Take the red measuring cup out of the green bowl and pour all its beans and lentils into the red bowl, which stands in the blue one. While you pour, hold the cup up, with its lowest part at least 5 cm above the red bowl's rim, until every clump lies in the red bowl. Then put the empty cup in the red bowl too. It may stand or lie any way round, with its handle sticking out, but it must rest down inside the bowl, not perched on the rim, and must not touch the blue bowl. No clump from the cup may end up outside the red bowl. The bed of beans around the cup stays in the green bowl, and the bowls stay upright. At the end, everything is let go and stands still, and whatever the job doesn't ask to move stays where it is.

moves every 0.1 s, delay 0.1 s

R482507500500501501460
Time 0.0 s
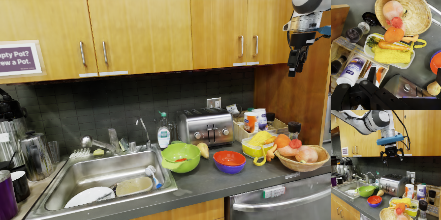C512 R636512428503598519423515438087e646446295

R464513499501503502460
R440522500502504503463
R424528500503506505473
R417532500503506505484
R417534500503507506494
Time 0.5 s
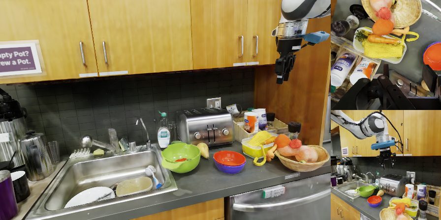C512 R620517428502598520421514440049e644445297

R418534500503508506500
R420535501503508506500
R420536501503508506500
R420536501502508506500
R420538502502508507500
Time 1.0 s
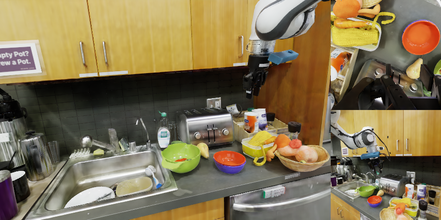C512 R586532426498597524416511447046e638444305

R420538503502507507500
R421540503502507507500
R421541503502508506500
R421542504502508506500
R421543507502507505500
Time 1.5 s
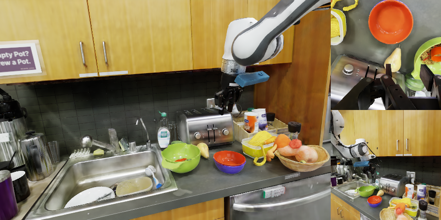C512 R560545425493596527411506454046e629443316

R422545509503507504500
R423547510503507504500
R424551510502506504500
R424554510502506505500
R432551510502505504500
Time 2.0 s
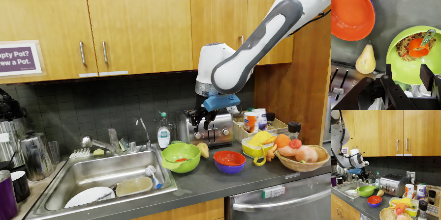C512 R531565424490595530408502461046e615449334

R440548511502504503500
R459532511501503502500
R476516513
R488503513
R495496512503501501500
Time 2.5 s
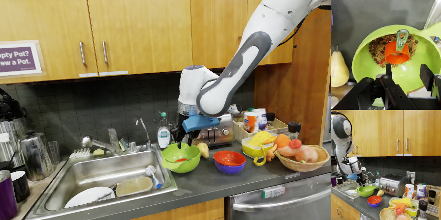C512 R517578424489595529407500464046e604456345

R497494509503500501500
R498495506
R498497504
R499498502
hold
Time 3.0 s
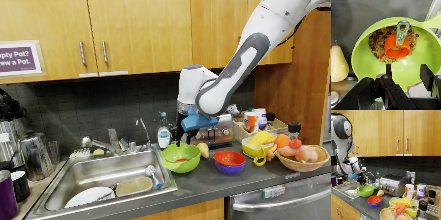C512 R516577426488594532407500464046e604456346

hold
hold
hold
R502512497
R504523493
R505534492
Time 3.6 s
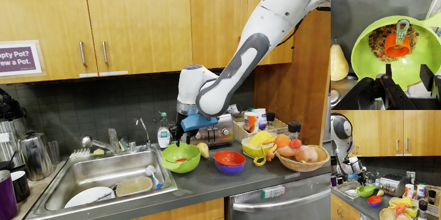C512 R515577427488594532407500464046e603457346

R505538492499499500500
R504536494
R502525496
R501520497
R500516498
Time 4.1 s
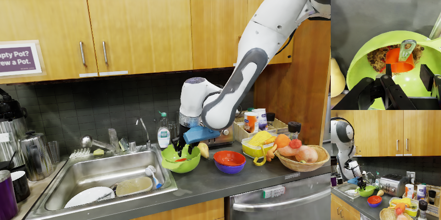C512 R517589425488594532407500463046e600460350

R500514499
R500513499
R500513499
R500510500
R500510500
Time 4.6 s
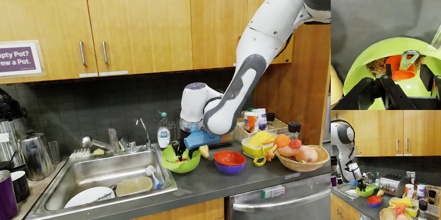C512 R517594424488594532407500463046e598462351

R499510500
R499510501
R499507501500500500460
R499505501500500500460
R498503501500500500460
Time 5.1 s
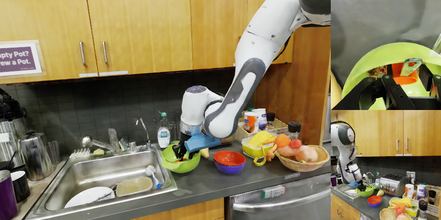C512 R517596424488594532407500463038e597463352

R498502501500500500467
R498502501500500500477
R499502501500500500483
R499502501500500500483
R499502501500500500483
hold
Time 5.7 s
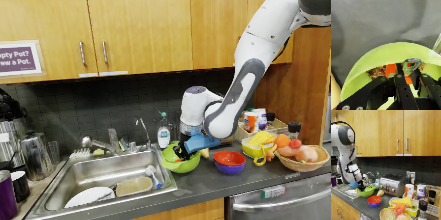C512 R517596424488594532407500463017e596463352

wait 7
R501488500
R501475500
R502453500
R505433498
R517420495
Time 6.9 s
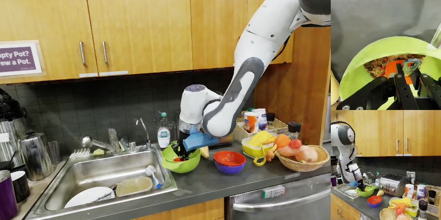C512 R515591426486594532407499464017e599461350

R528415491499499497490
R549426485498497494490
R565440479498495491490
R578458475497493487490
R584471473497492485490
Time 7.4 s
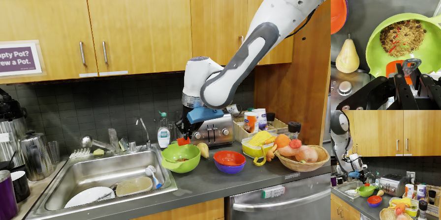C512 R526567427491594533408504462017e610451339

R586480472496492484490
R586485472496491484490
R586488473496491483490
R586489473496491482490
R586490474497490481490
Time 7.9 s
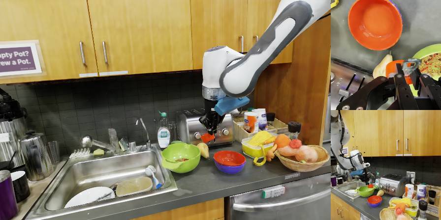C512 R551564423505595530413519455017e620446329

R586490476498489481490
R580491478498489482490
R574491479498490483490
R552491482499493488490
R533491485499495492490
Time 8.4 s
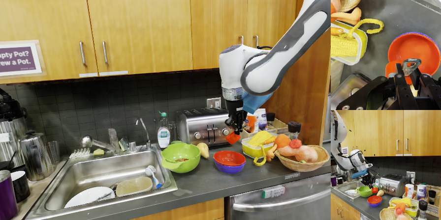C512 R579564419523593529424536446017e627444320

R519491487499497495490
R514491490499497496490
R512492491499498497490
R512492491499498497490
R510492492499498498490
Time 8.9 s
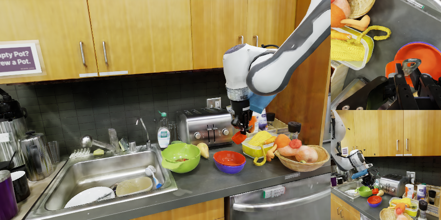C512 R582564417525592529426538444017e629443317

R507494493
R504496495
R501499497
R499501499
R497503500
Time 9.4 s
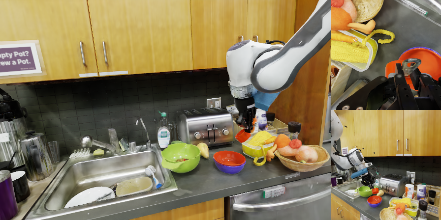C512 R584561416526592530428539443017e631443314

R497503500
R497503501
R498502501
R498502502
R498502502
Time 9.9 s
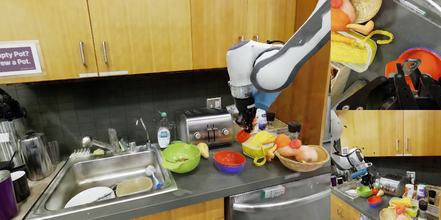C512 R584562415525592529427538443017e631443314

R498502502
R498501502
R498500503
R498500503
R498499503
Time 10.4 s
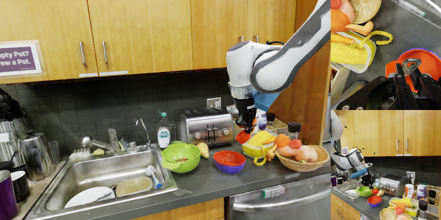C512 R584562415526592529427538443017e630443314

R499500502
hold
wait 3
R500499502500497493490
R500498505500494487490
R500498506499491480490
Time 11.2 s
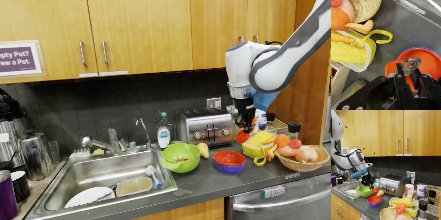C512 R583562416527592529429539442017e629443315

R498497507499489476490
R497498507499488473490
R495498507499487473490
R493499509499487472490
R492499510499487472490
